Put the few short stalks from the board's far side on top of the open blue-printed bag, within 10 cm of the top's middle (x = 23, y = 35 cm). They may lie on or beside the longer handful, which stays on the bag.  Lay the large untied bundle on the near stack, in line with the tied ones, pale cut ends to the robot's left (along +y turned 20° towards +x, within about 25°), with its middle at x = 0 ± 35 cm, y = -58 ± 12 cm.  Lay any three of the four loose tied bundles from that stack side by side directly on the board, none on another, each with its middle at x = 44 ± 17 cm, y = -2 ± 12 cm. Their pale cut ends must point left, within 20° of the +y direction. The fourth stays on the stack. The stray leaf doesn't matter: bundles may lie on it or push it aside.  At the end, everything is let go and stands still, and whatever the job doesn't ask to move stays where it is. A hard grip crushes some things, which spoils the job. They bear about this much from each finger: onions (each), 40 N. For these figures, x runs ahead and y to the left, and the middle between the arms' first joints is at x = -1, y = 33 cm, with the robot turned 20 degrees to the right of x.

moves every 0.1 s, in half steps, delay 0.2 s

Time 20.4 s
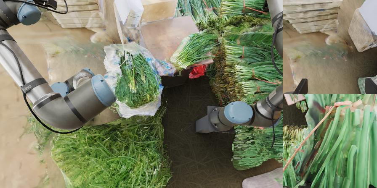C571 R677706454500600500503500600063 L386670419503588547600501492087

R242624614501480502490
R310592575499486503490
R275606560498484501490
R231624545498482501490
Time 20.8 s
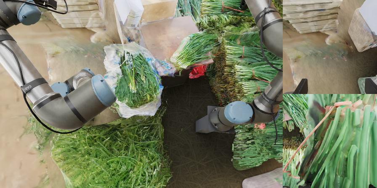C571 R646719469499600501494499600063 L386670419503588547600501492087

R254610539501484502490
R269608508499484503490
R270610486499484503490
R293594484498486501490
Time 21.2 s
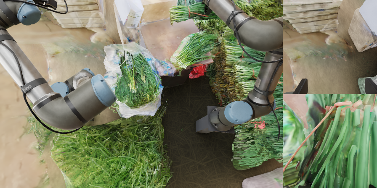C571 R604738477498600500485499599063 L386670419503588547600501492087

R352574475498490501490
R407550478498494501490
R417542482
R481516493
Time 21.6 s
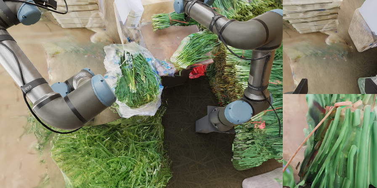C571 R571752475497600500477500597063 L386670419503588547600501492087

R499506498
R499506498
R499506498
R499506498
R499504498
hold
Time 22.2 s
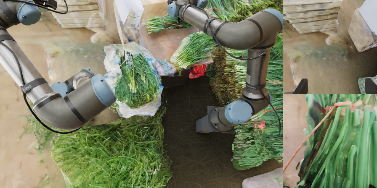C571 R565755473496600499475500597063 L386670419503588547600501492087

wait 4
R500512500
R500524500501500497490
R500532500
R500532500
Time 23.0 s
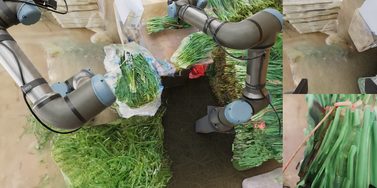C571 R565757473496600499475500597063 L386670419503588547600501492087

R500526500
R500522500
R500516500
R502514499
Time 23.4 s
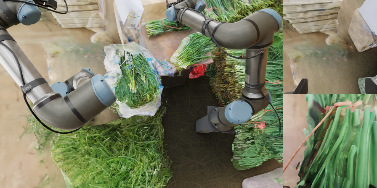C571 R565762473497600499475500597063 L386670419503588547600501492087

R502510499
R501506502
R501504502500500500524
R501502502500500500524
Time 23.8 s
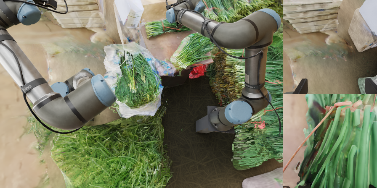C571 R565765473497600499475500597063 L386670419503588547600501492087

R501498502500500500524
R501498502500500500516
R500484500
R502470499
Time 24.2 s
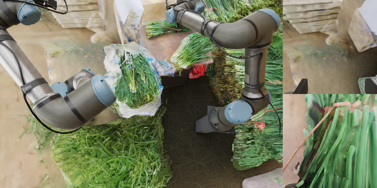C571 R565765473497600499475500597086 L386670419503588547600501492087

R500436500
R499412503
R500398476
R502400451
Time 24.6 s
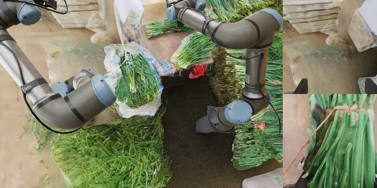C571 R565759473498600499475500597087 L386670419503588547600501492087

R502436455
R500472480
hold
hold
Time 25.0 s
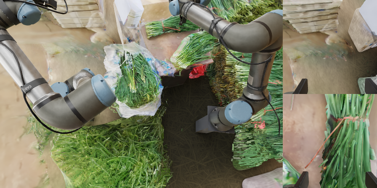C571 R565744467497600499475500597087 L386670419503588547600501492087

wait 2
R496496486499498498500
R485496452500494491500
R472494403502488484500
R466494357505482476500
R473492328508476470500
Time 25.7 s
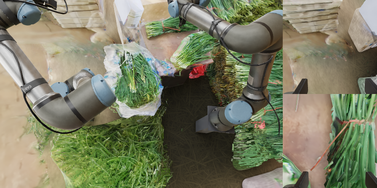C571 R563744461501600499473501596087 L386670419503588547600501492087

R489496312511472466500
R508498310515470465500
R529502322518470468500
R543504347520470471500
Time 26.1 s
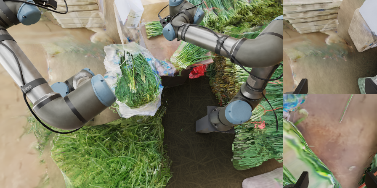C571 R559743430519598506459503591087 L386670419503588547600501492087

R549508379518474477500
R542508413516478482500
R528504450510486489500
R512502479505494496500
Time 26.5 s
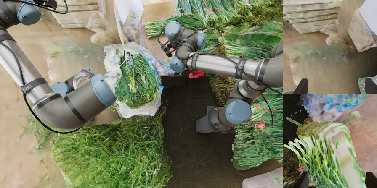C571 R566744403533592521444501583087 L386670419503588547600501492087

R503500497
hold
hold
hold
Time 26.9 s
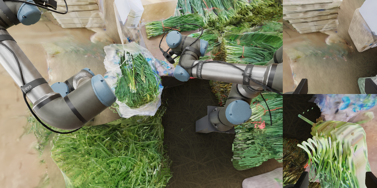C571 R569744399535590526441500580087 L386670419503588547600501492087

hold
R509506500
R517514499
R521522502
R516524506
R513528509
R513530509
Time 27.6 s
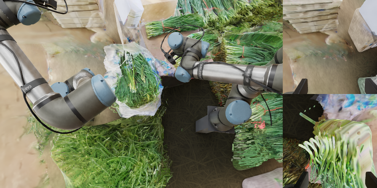C571 R571747399535590526441500580087 L386670419503588547600501492087

R513530509
R513528509
R511530510
R512530508
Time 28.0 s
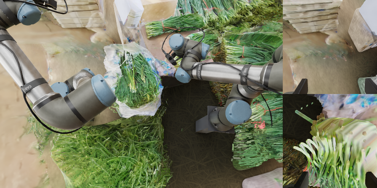C571 R574752400535590526441500580087 L386670419503588547600501492087

R512530508
R513530509
R511530510
R513530509
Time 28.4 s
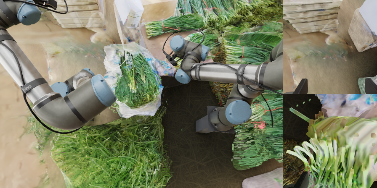C571 R576757402535590526441500580087 L386670419503588547600501492087

R512526508
R510522507
R507516506
R506512504
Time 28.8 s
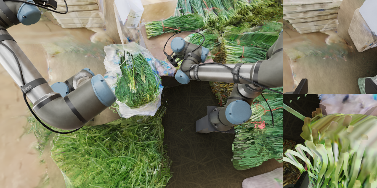C571 R577762403535590526441500580087 L386670419503588547600501492087

R503508503502500499460
R503504501502500499460
R501502502500500500460
R500500500500500500460
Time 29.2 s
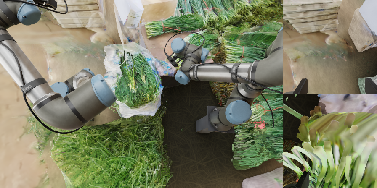C571 R578764404535590526441500580078 L386670419503588547600501492087

R500502500500500500460
R502502499500500500460
R503490501505498491490
R503476501512494483490
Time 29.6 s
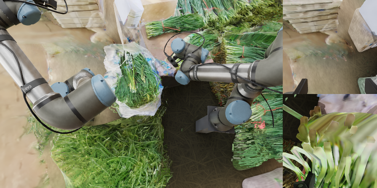C571 R578764404535590526441499580070 L386670419503588547600501492087

R502448504518492477490
R499428503519492478490
R506422504511494486490
R512430503505498496490
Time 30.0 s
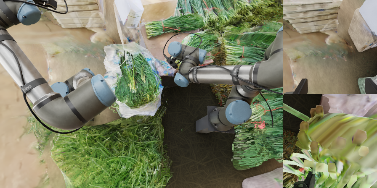C571 R579758404543584534438500578069 L386670419503588547600501492087

R529442507
R539450509
R531470506
R514488502
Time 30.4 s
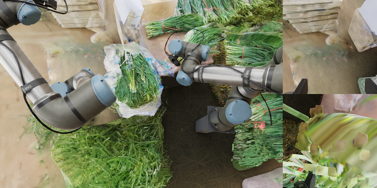C571 R582746404545581537437500577069 L386670419503588547600501492087

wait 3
R508500507
R531500521500506500490
R569502541500514500490
R610504560500524500490
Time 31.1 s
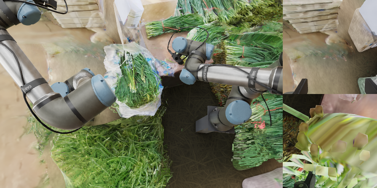C571 R586744405545581537437500578069 L386670419503588547600501492087

R643504569500530500490
R676504570500536500490
R701504561500540500490
R721506547500542500490
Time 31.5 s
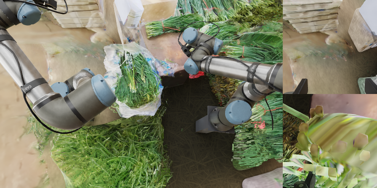C571 R606745415550581530449500586069 L386670419503588547600501492087

R730506528500542500490
R732504507500540500490
R721502488500538500490
R700502476500534500490
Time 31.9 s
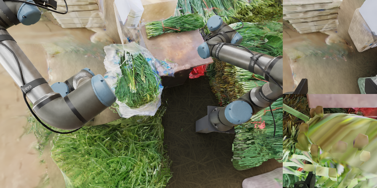C571 R646746423556581516474500596069 L386670419503588547600501492087

R668502468500528500490
R629502470500522500490
R580500479500514500490
R535500491500506500490
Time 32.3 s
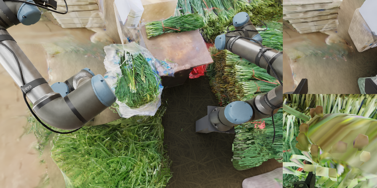C571 R681746418558581504494500600069 L386670419503588547600501492087

R508500499
hold
hold
hold
